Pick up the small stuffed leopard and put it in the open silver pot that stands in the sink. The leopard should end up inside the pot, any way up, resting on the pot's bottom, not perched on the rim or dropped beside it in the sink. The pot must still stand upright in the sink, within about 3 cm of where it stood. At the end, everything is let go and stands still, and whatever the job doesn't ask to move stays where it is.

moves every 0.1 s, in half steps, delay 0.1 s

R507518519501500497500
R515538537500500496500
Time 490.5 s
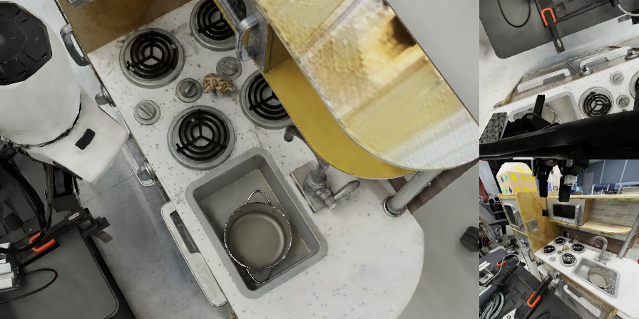C572 R445692310487599503479494598085e343585284

R522558556501498491500
R525572568501500491500
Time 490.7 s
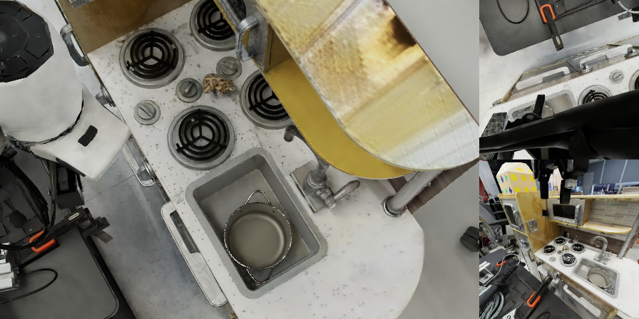C572 R447694312488599503478494597085e344585285

R525576574503502490500
R517556553501502493500
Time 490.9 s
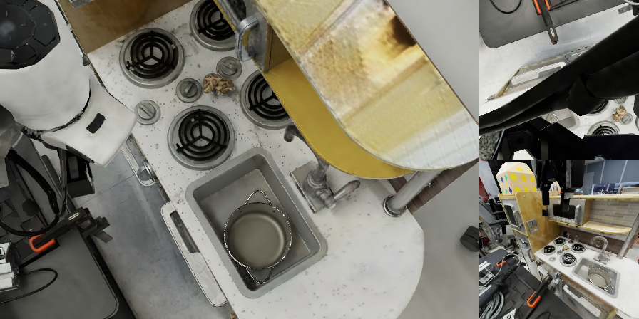C572 R448699317491600503477495597085e348585286

R519554553503502490500
R521554554502502488500
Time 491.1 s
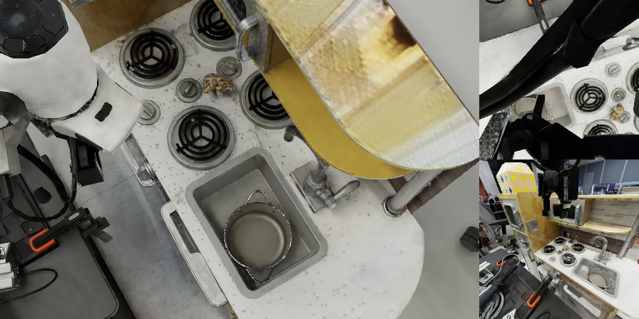C572 R450704321492600503476495597085e351585288

R525560563504504488500
R519550553503504490500
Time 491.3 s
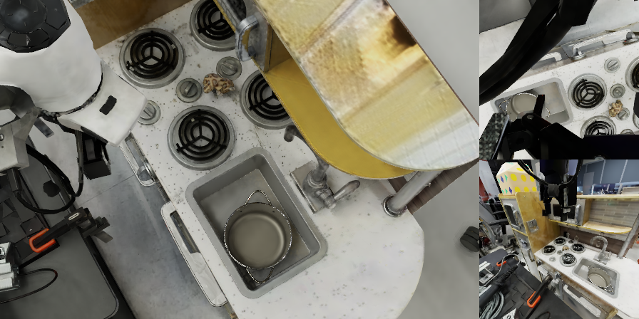C572 R451706324495600503475495597085e353585289

R520554555503502490500
R522558556504502488500
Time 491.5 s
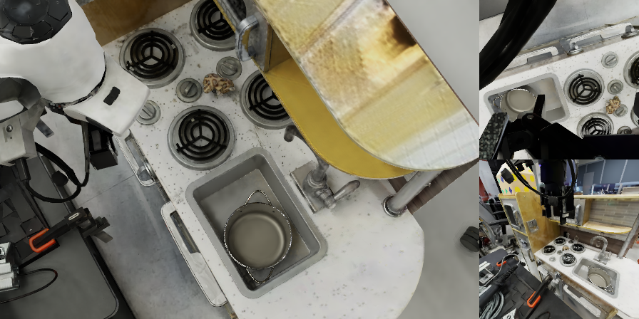C572 R453712329498600504475496597085e356586292

R525564563505502485500
R518554551504504490500
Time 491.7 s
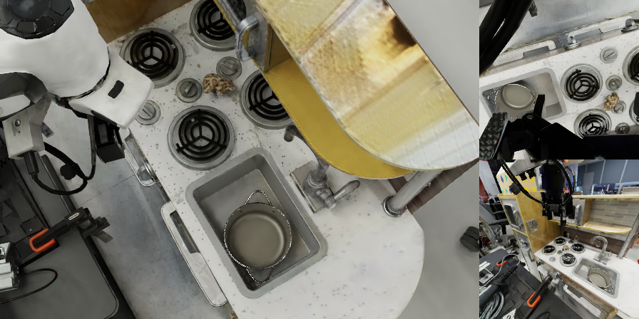C572 R455715333501600504474496597085e359587294

R517556553503502490500
R522560556504502488500
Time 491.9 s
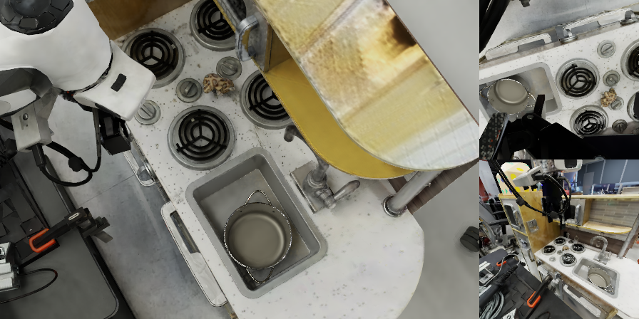C572 R456720337504600505474496596085e363588296

R527564562503502486500
R523554551502502488500
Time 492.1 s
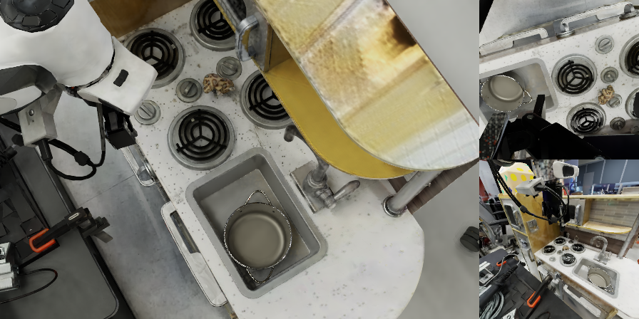C572 R458724340508600506473496596085e366589298

R524558551502502488500
R532560554501502487500
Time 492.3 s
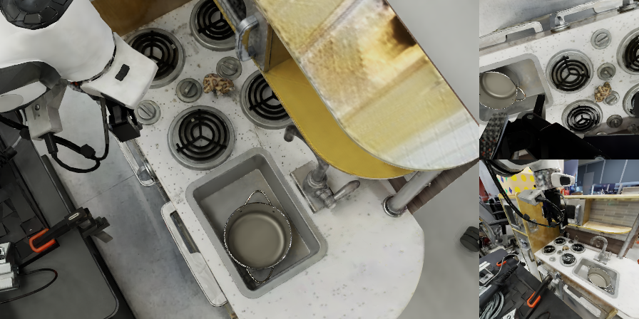C572 R459728344510599507473496596085e369591301

R537566561502500484500
R533554549501500487500
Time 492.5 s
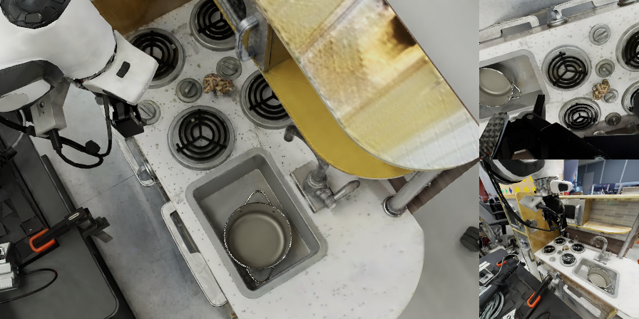C572 R460732348514599508473496596085e372593304

R533558551501500487500
R539562554501500487500
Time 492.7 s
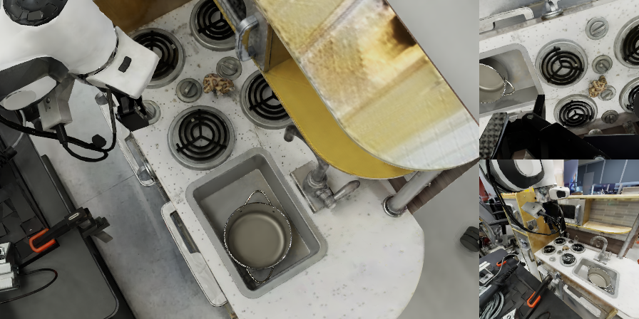C572 R461736351516598508472497596085e375595306

R545568558502500484500
R537556545501502487500
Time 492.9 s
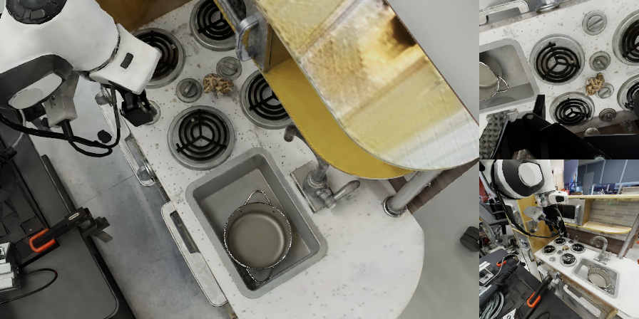C572 R463740355520598509472497596085e379598310

R540562546499502487500
R543564548501500487500
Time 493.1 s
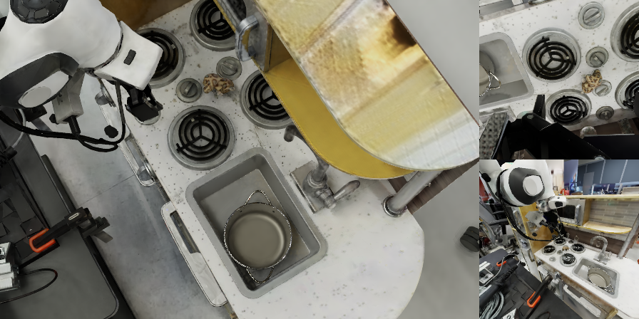C572 R464745359523597510471497596085e382601314

R546564551500500485500
R547574554500500485500
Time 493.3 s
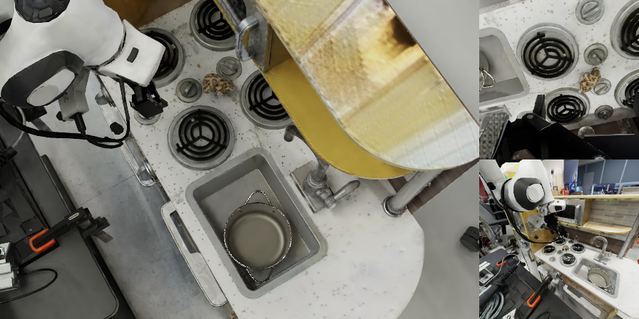C572 R466749362526596510471498596085e385605318

R547580554500500485500
R545570547501500487500
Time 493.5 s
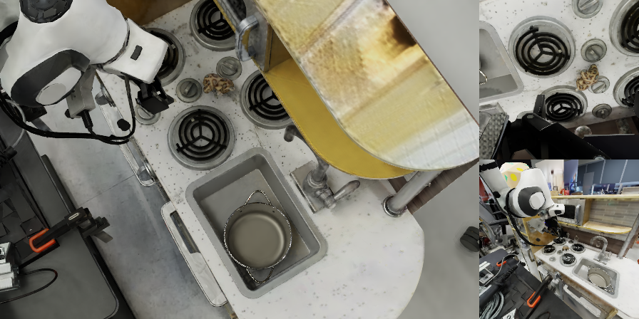C572 R468754366529595511471498596085e387609323

R546572546501500487500
R550576545501500487500
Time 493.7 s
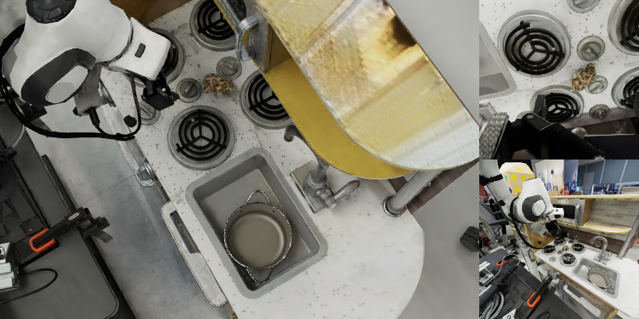C572 R469758368531595511470499595085e388613327

R552576544501500487500
R549574543501500487500
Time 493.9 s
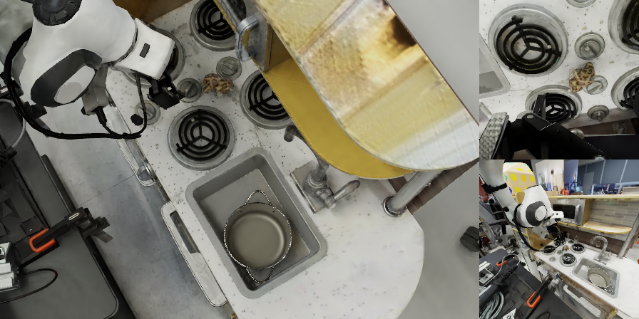C572 R472764372534593511469499595085e391619332

R541558533500502489500
R538550526501502491500
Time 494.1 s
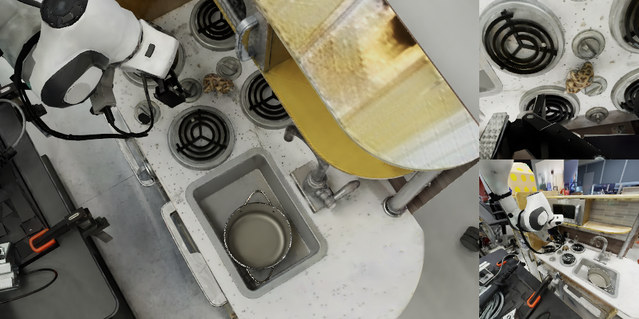C572 R474769374536593512469500595085e392624335

R537540522501502493500
R533534519501502493500
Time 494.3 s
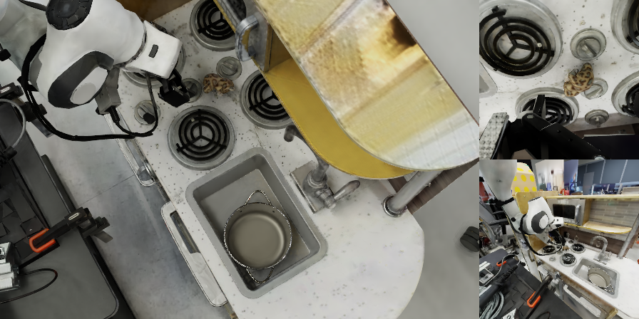C572 R476773376537592512468501595085e393629338

R531530513501504493500
R528528510502504495500
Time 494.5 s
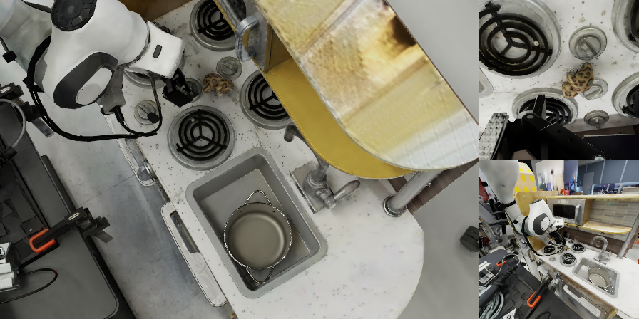C572 R477775377538592512468501595085e394631339

R523524510
R522522511
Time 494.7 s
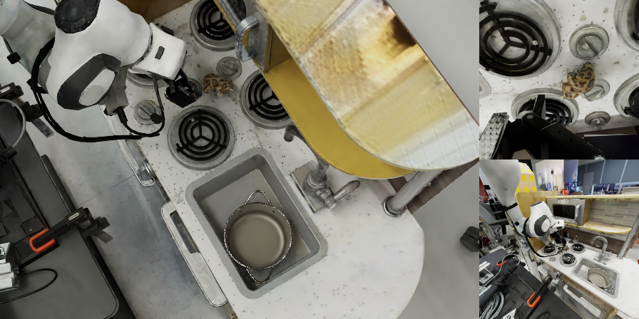C572 R478777377539591512468501595085e395634339

R521520509
R523520508
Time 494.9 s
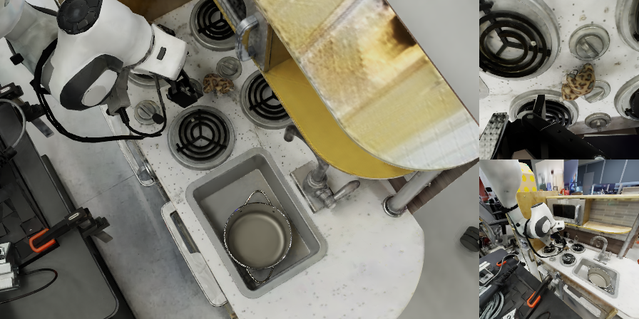C572 R479778378539591512468501595085e395635340

R520518507
R517512504
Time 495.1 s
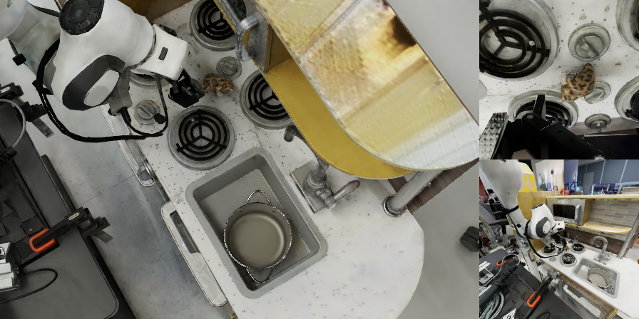C572 R479779378539591512468501595085e395636340

R516508502
R513504501
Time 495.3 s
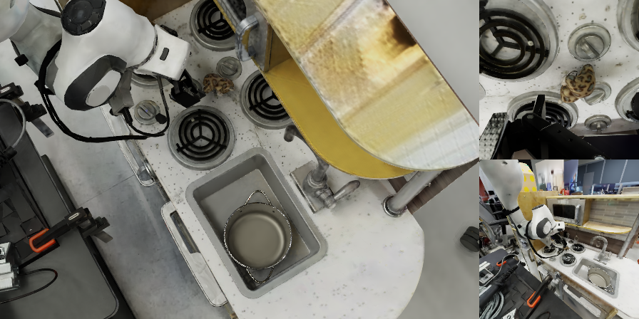C572 R480780379539591512468501595085e396637341

R513502501
R513502501
